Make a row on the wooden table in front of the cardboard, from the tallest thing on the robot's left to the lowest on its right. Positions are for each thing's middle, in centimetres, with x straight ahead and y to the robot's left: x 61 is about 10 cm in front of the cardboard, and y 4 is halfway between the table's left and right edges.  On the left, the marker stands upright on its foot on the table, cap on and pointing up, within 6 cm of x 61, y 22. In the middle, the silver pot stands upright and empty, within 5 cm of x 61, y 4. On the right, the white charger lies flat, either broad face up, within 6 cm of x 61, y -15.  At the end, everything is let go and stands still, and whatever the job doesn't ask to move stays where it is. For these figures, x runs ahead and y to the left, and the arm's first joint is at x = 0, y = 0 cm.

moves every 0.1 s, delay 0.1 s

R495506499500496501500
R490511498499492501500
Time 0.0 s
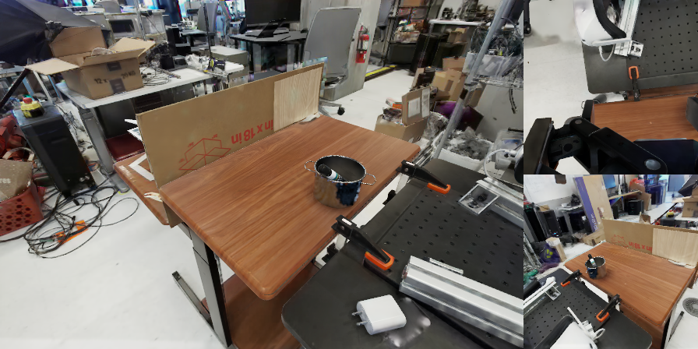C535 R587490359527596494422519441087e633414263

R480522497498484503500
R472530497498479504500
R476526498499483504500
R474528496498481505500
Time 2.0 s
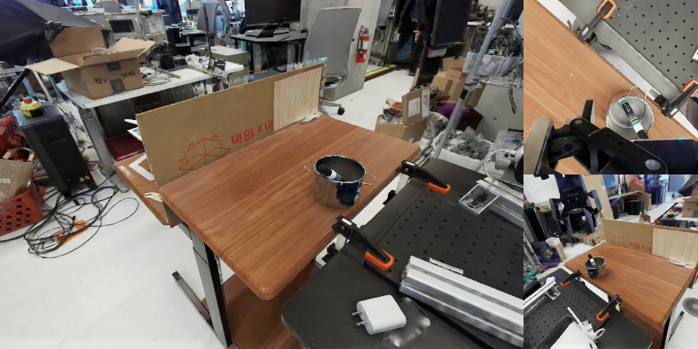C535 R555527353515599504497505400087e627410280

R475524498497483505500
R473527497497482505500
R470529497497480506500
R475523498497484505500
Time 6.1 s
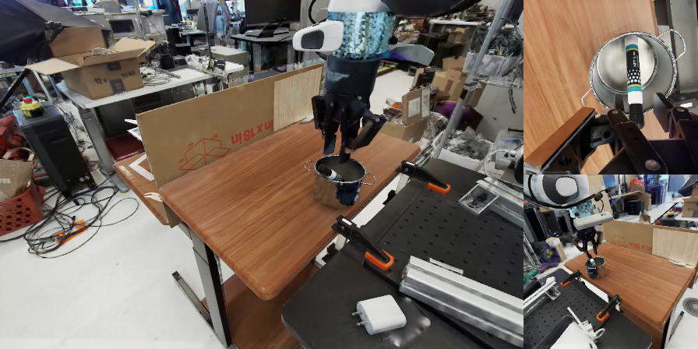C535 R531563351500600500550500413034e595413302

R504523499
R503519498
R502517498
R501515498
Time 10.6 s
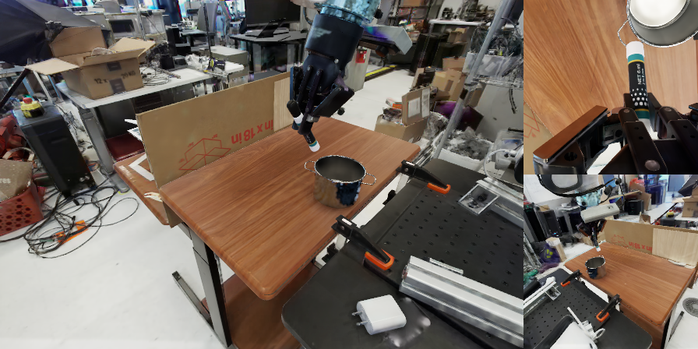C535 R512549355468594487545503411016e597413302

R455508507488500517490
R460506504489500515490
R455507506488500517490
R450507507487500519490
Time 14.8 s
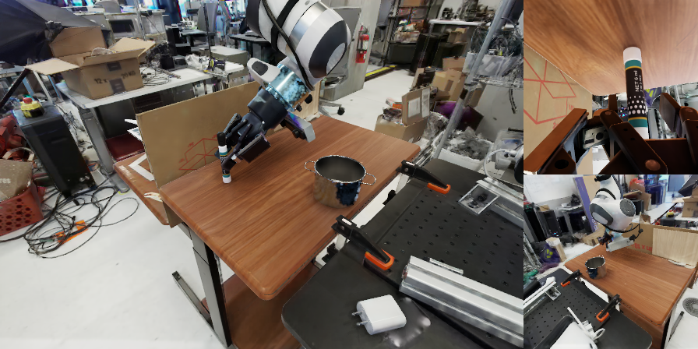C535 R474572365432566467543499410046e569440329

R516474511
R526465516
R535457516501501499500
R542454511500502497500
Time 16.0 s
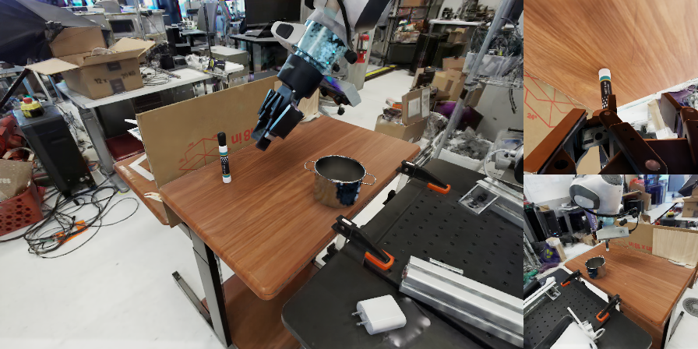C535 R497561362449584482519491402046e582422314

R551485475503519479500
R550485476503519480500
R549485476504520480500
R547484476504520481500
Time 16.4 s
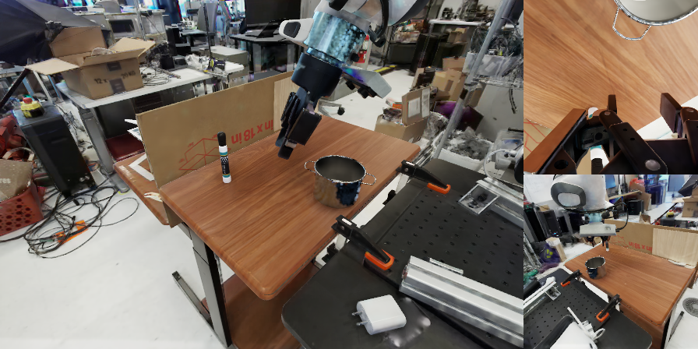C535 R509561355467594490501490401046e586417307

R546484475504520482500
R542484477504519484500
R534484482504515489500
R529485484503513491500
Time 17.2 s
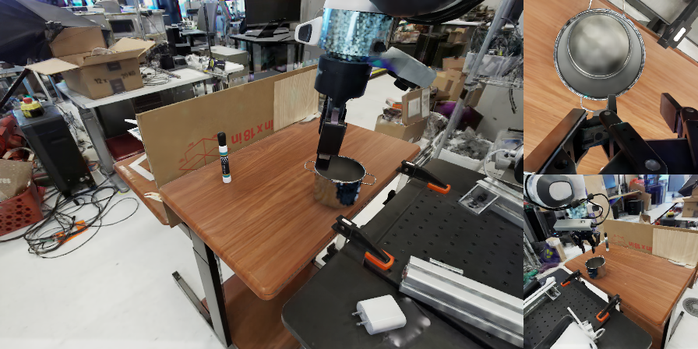C535 R525561346493600498475497403046e595413300

R515487491501506497500
R514488492501506497500
R515488492502506497500
R515488491502506496500
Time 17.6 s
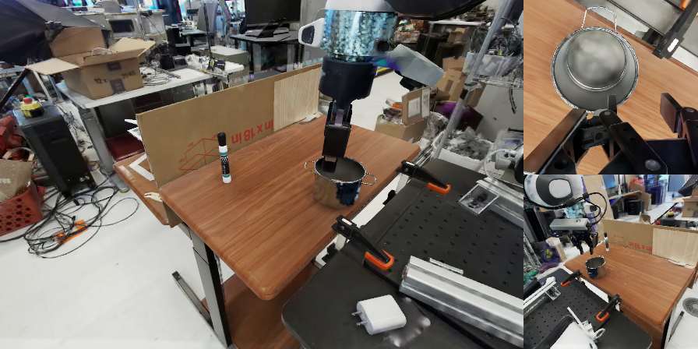C535 R527561344497600499471498404046e597412300

R514488492502506496500
R511487493501505498500
R509487494501504499500
R507488495501503500500
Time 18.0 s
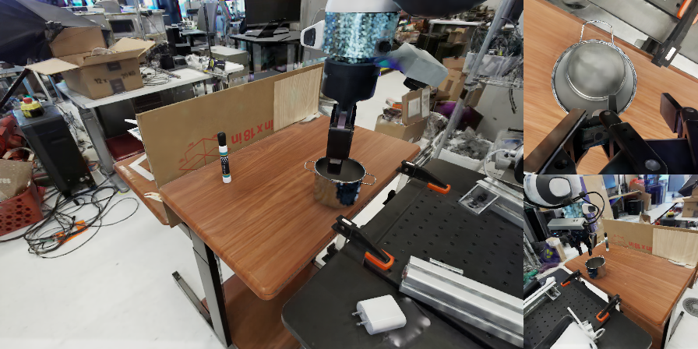C535 R529561343500600499469499405046e597412299

R507488495
R506488496
R506488496
R505488496
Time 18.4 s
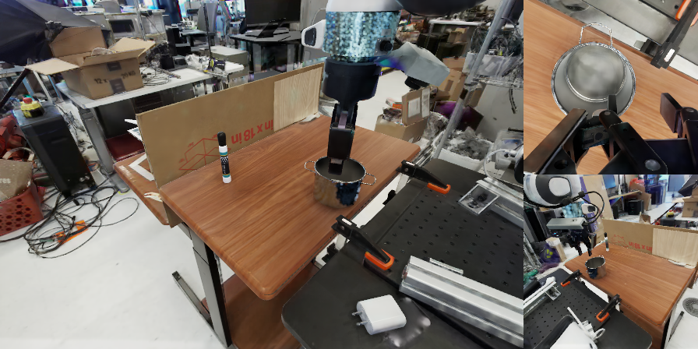C535 R530560343501600499468499405046e598412299

R504490497
R503493499
R501497500
hold
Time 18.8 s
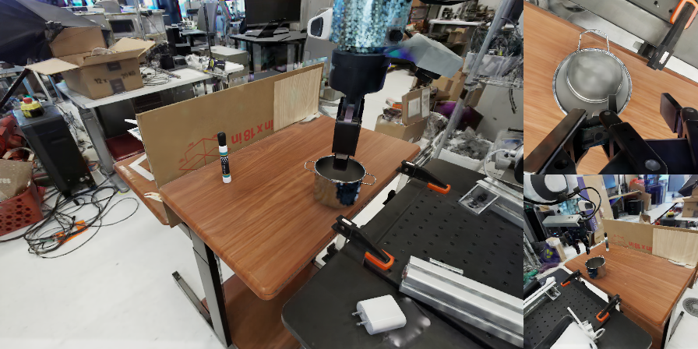C535 R531557342500600500466500406046e602411297

R499502502
R498503502
R498503502
R498503501
R498503501
R498503501
R498503502
R498502502
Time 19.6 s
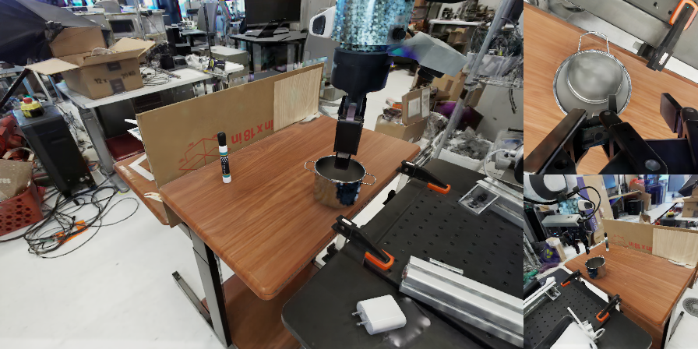C535 R531557342500600500466500406046e602411297

R497501502
R497500502
R498500502
hold
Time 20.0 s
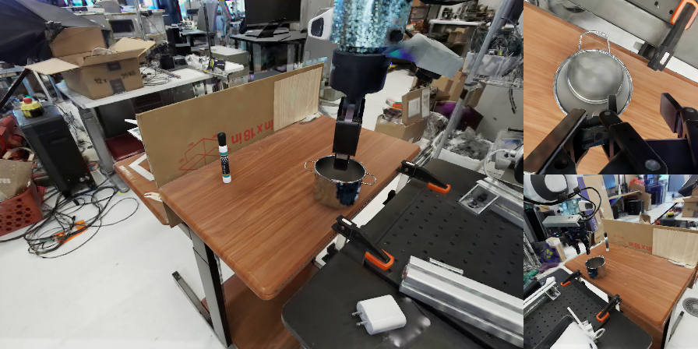C535 R531558342500600500466500406046e601411298

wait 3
R500504500
R500509500
R500518500
R499526501
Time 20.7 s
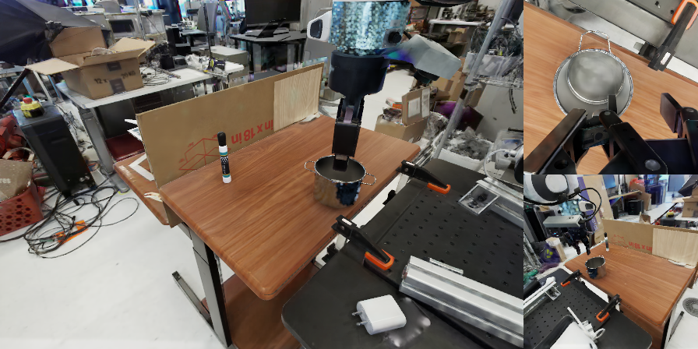C535 R531559342501600500466500406046e599412298

R498531501
R498532500
R498528499
R497521499
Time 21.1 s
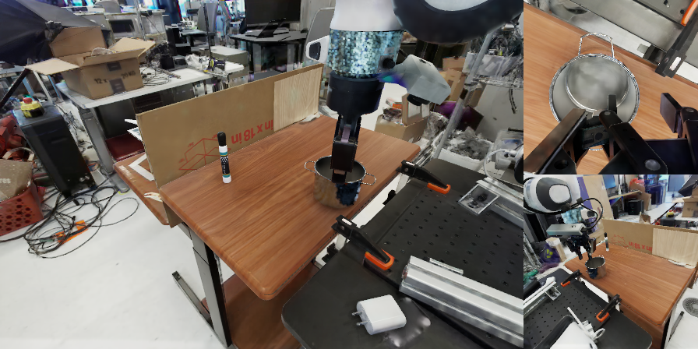C535 R532567343502600500466501406046e593414301

R495516499
R495513499
R495511499
R496511499
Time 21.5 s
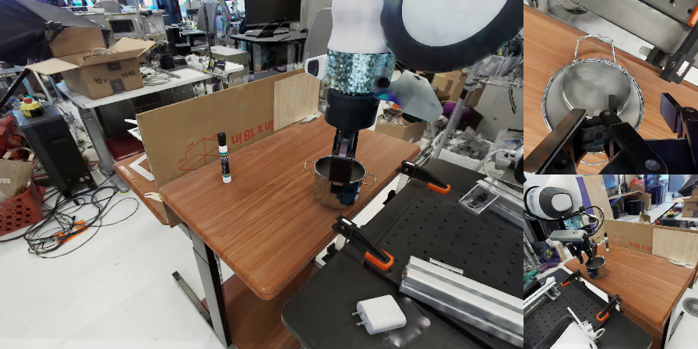C535 R532571343502600500466501406046e589415303

R496511499
R496509500
R496508500
R497505500
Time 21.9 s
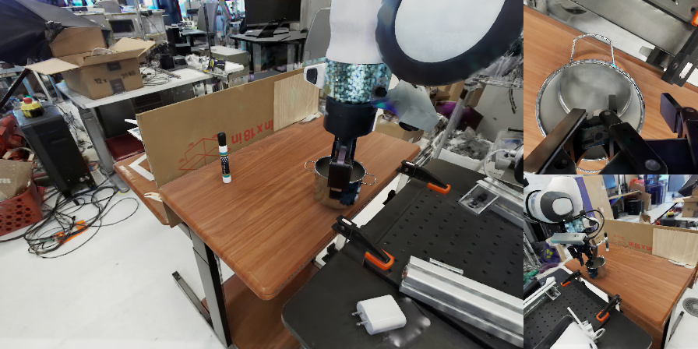C535 R531574342502600500467501406046e586417304

R497503500
R497502500
R497501500
R497501500500500502460
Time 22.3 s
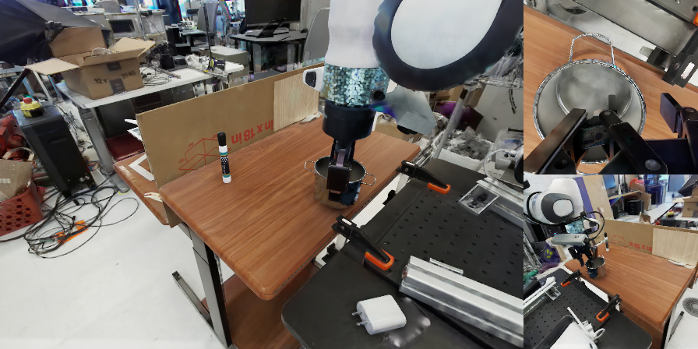C535 R531575342502600500467501406046e585417304

R499501500500500502460
R500501501500500501460
R501500500500500501467
R502500500500500500478
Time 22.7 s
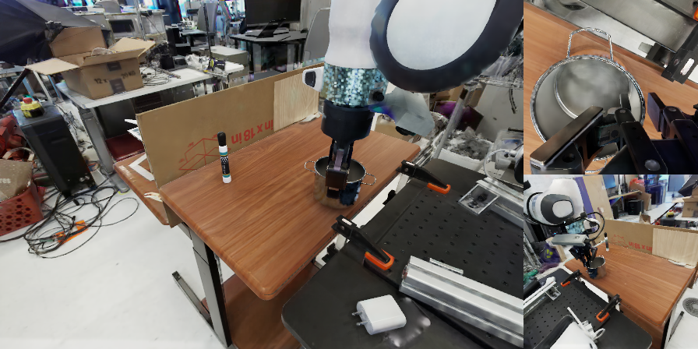C535 R530575343500600500467500406012e585417305

R502500499500500500488
R502500498
R502500498
R502500498
R502500498
R502500498
R502500498
R502500498
R502500498
R502500498
R502500498
R502500498
R502500498
R502500498
R502500498
R502500498
R502495498
R502490498
R498479504
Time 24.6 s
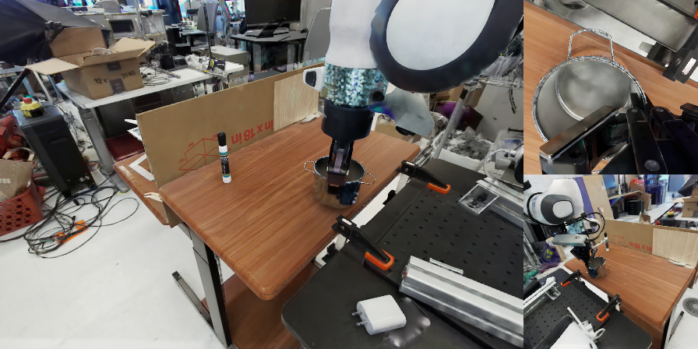C535 R530575343500600500467500406004e586417304

R495469509
R488465521
R483465532
R484471535
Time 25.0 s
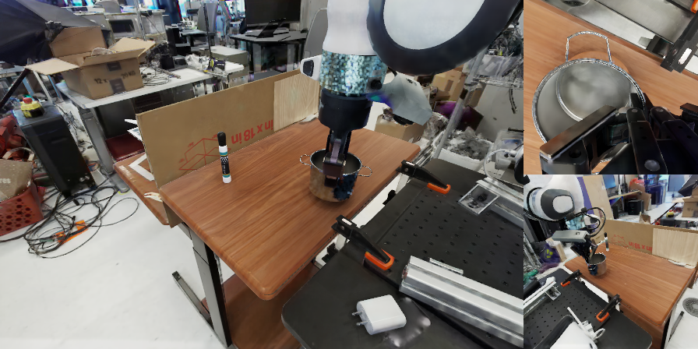C535 R527569346498600500466499406004e588416304

R482480540
R481487542
R479492543
R476497546500499497497
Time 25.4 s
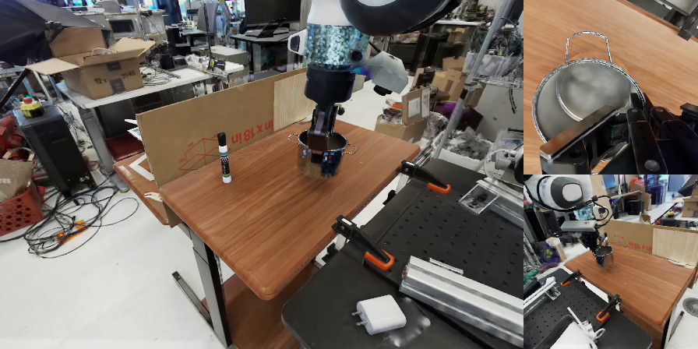C535 R522564356497600501466500406004e588417306

R474500548500499497497
R473502547499499497497
R472504548499500497497
R471506548499500497497
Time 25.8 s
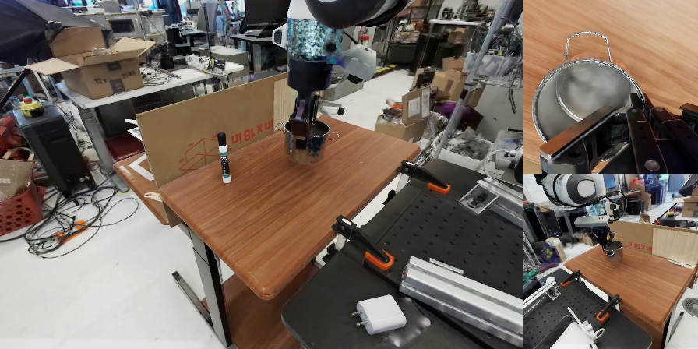C535 R516564369498600501467501406004e583420311

R474506541499500497497
R476509537498500497497
R478511531
R481510526
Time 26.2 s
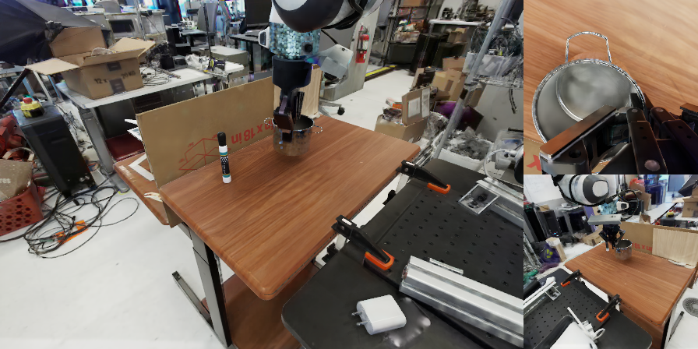C535 R510566379499600501466501406004e577426316

R484512520
R487512514
R490511509
R492509506
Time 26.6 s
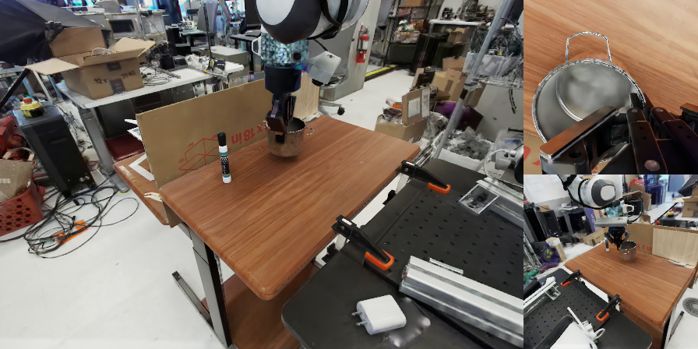C535 R507571384499600501466501406004e573430320

R494507504
R494506503
R494505503
R494505504
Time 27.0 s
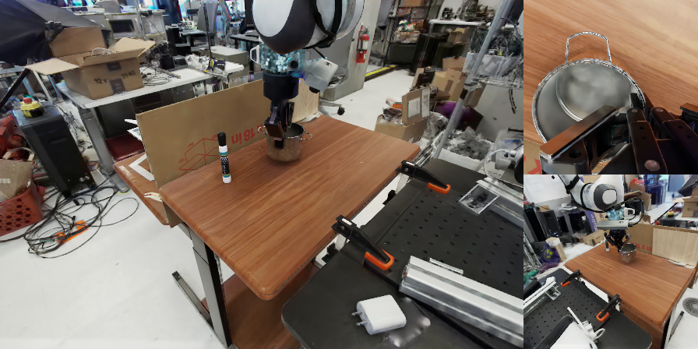C535 R507574384500600500466500406004e571432321

R494503504
R494502505
R494502504
R495502504
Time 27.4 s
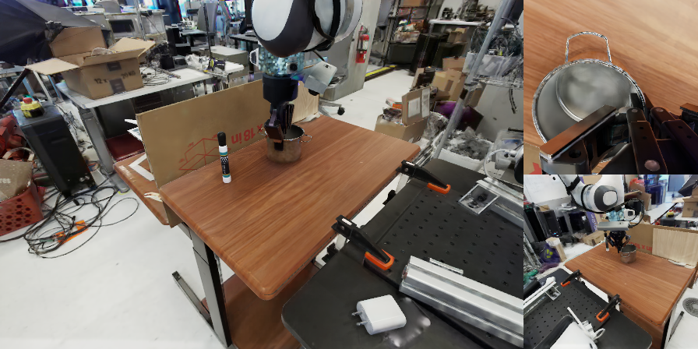C535 R507575384500600500466500406004e570433322

R495502504
R495502504
R495502504
R495502504
R495502503
R497502502
R499501501
hold
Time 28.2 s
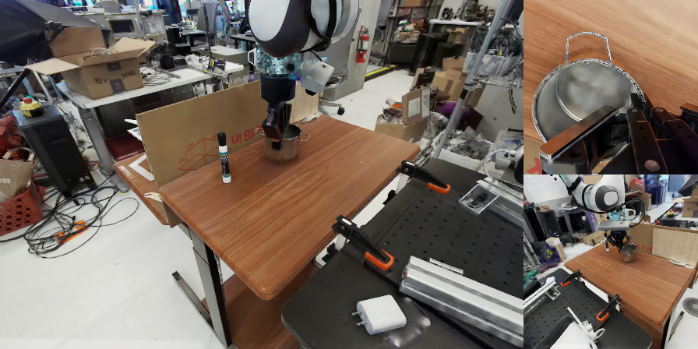C535 R505575385500600500466500406004e570434322

R501501498
R502501498
R502501498
R502500498500500500533
R502498498500500500533
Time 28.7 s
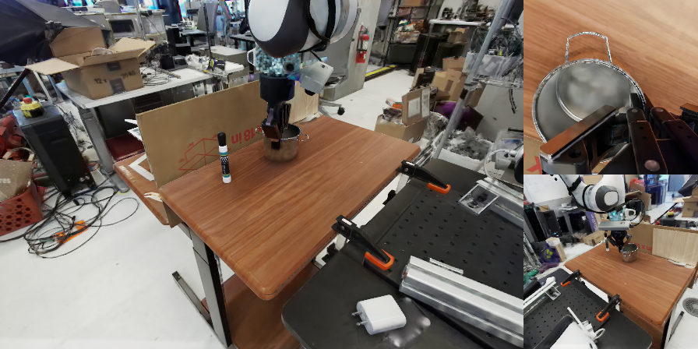C535 R505575385500600500467500406005e570434322

R502498498500500500531
R501495499500500500521
R500485500500500500511
R499477500
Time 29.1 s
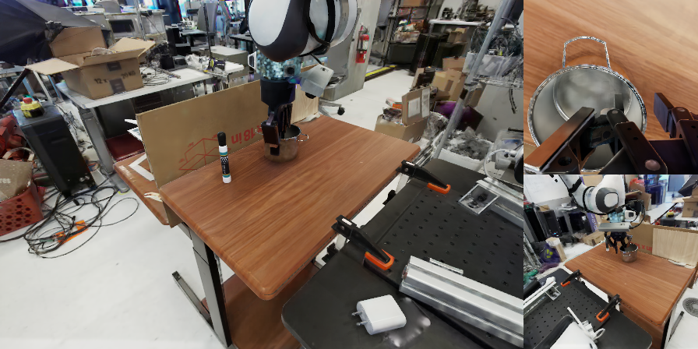C535 R506576385501600500467500406037e569434322

R501463495
R504449490500498500500
R509447476501496500500
R515451464501494500500
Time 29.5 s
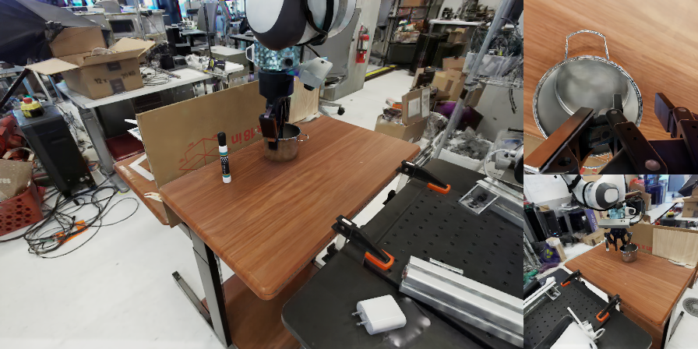C535 R504570384500600499468499405036e572431320

R520459455502493500500
R525471449502492499506
R528479446502491499506
R528484446503491499505
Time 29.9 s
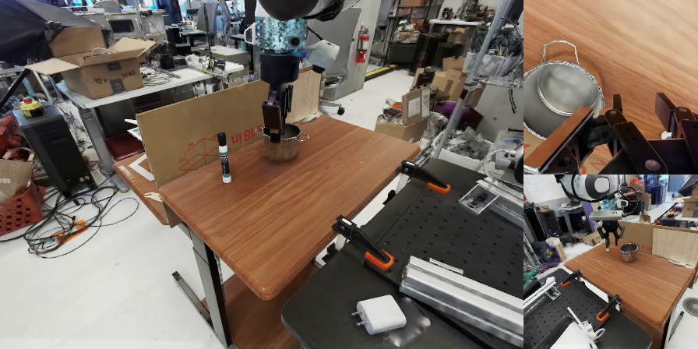C535 R507563372500600497474497403042e577425315

R523486461503493500500
R521488462504494501500
R521489462504493502500
R522491456504492502500
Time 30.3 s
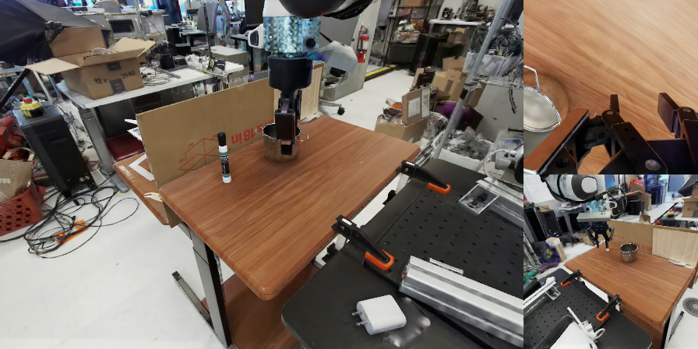C535 R511563360502600496480497402042e582420310

R519490464504494502500
R519490462504493502507
R520490461505493502507
R521491456505492502506
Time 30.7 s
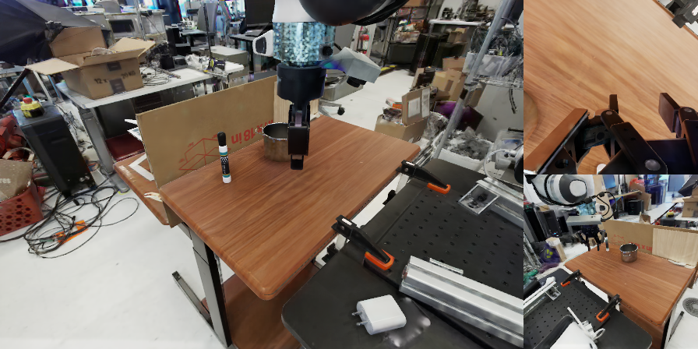C535 R514564349502600496487496401050e585418306

R518491465504494502500
R519491463504495503500
R519491462504495503500
R521492456504494503500
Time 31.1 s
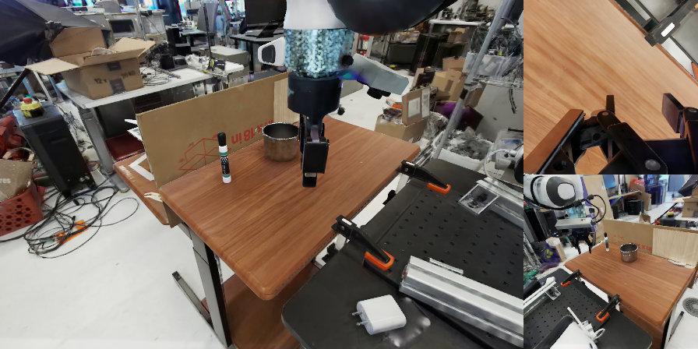C535 R518565338502600496495497400050e588416302

R518491465504496503500
R518491463504496503508
R518491462504495503508
R520492457504494503506
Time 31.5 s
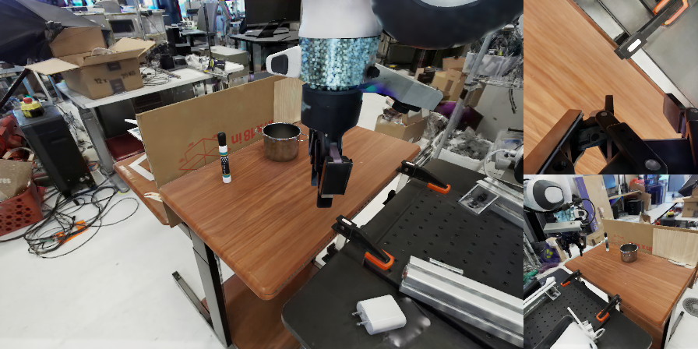C535 R521566327502600496501496400058e591414298

R517492466504496503500
R517493464504496503500
R518494463504495503500
R519496458504494503500
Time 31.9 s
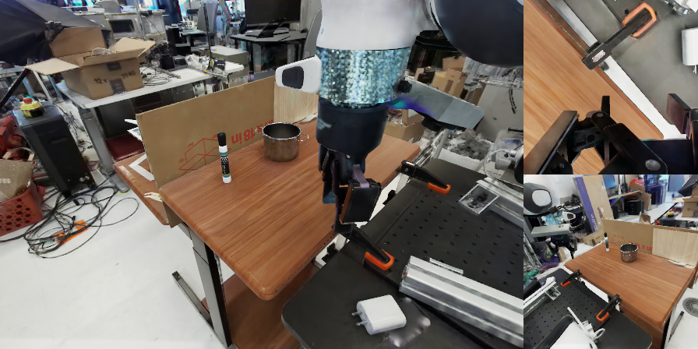C535 R525566315503600497507497400058e594413295

R516495467504495503500
R516497469504496503506
R515499473503496504506
R514500474503496504505
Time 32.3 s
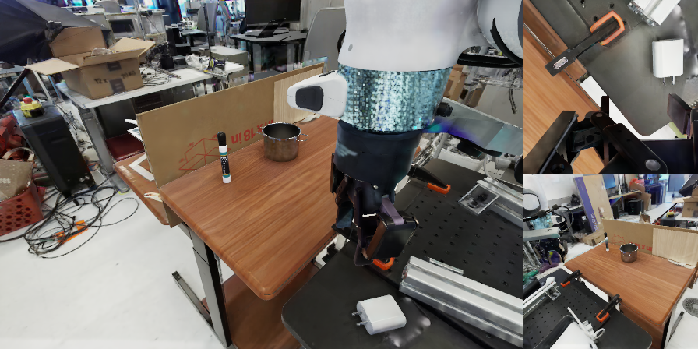C535 R528568305503600497514497401064e595412292

R513501476503497504500
R511500479503498503500
R509498485503499503500
R507498488503499503500
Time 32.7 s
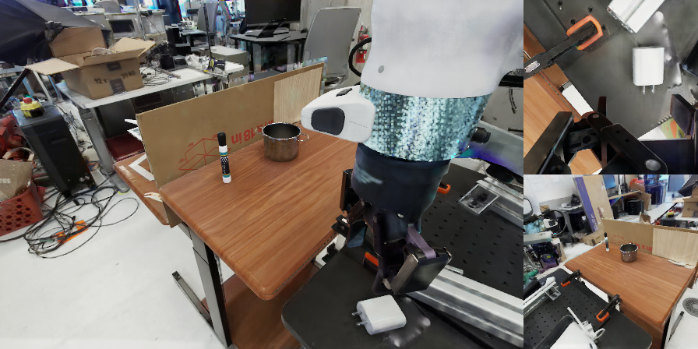C535 R530570298503600498518497402064e595412291

R506498490502499503500
R506498491502499503500
R506499490502500503500
R506500490502500503500
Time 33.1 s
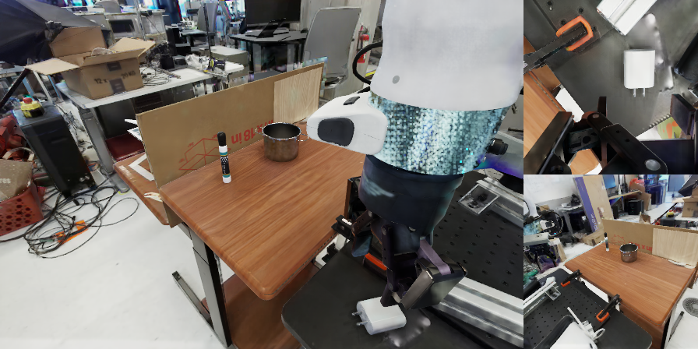C535 R531571295503600498520498402064e595412290

R506500489502500503500
R505500492502500503500
R504499495502500503500
R503498497502501503500
